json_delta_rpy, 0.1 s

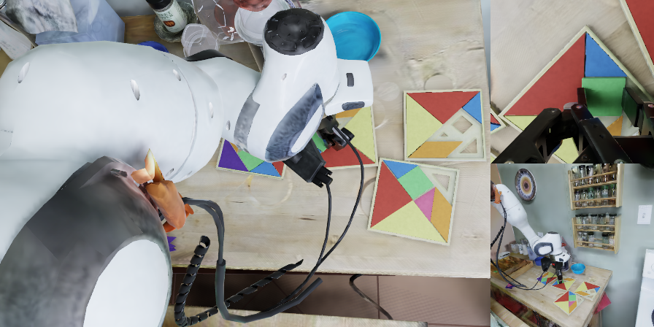R 452 -124 19, 0 0 -100, 64 77 0, 41. Camera 144 -205 856, 28 24 -93, 7 -97 -23

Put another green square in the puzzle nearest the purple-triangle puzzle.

{"arm": {"position": {"x": -0.6, "y": 0.9, "z": -1.1}, "grip": 0.64}}
